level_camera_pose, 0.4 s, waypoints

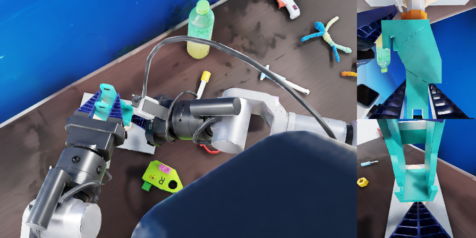R -119 819 249, -85 50 16, 19 0 98, 0. L -153 704 266, 18 36 92, -98 1 18, 39. Camera 878, 0 96 29, 100 0 0
R470705312415550516519500598000 L462676317518536592402501518039

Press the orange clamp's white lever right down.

R470705312415550516519501598000 L462675317517534592402500519040
